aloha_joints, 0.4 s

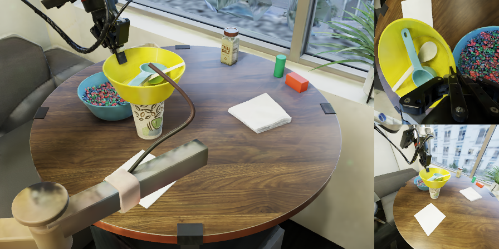R joints 11 15 10 -88 -25 94 23, 603 110 170, -1 -41 -91, -2 91 -41, 3. Camera 145 -543 583, 57 55 -61, 70 -72 0
[0.187, 0.269, 0.183, -1.540, -0.443, 1.638, 0.398, 0.03]

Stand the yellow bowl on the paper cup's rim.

[0.183, 0.252, 0.183, -1.575, -0.443, 1.670, 0.419, 0.32]
